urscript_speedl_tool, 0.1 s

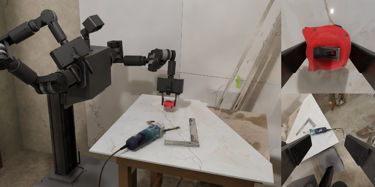R -250 423 1398, 51 84 -16, -70 30 -65, 66. L 174 748 1864, -6 98 -20, -96 -1 28, 69. Camera 806, 0 34 94, 100 0 0

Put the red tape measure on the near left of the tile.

speedl(in_tool([0.044, -0.121, 0.240, 0.07, -0.03, -0.36]), a=5) # right
rq_move(60) # right
speedl(in_tool([-0.155, 0.178, -0.083, 0.00, 0.00, 0.00]), a=5) # left
rq_move(112) # left
